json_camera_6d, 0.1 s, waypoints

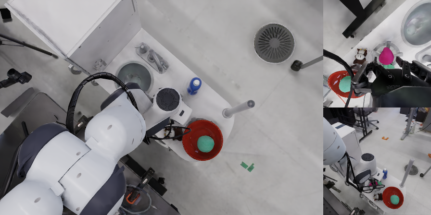R 18 2 1229, 0 7 100, -19 -98 7, 71. Camera 1289, 0 -7 -100
{"arm": {"position": [0.018, 0.002, 1.229], "rotation": [-0.981, 0.193, -0.017, -0.194, -0.978, 0.072], "gripper": 0.071}}

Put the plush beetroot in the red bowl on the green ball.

{"arm": {"position": [0.022, -0.001, 1.251], "rotation": [-0.981, 0.194, -0.011, -0.194, -0.979, 0.061], "gripper": 0.070}}
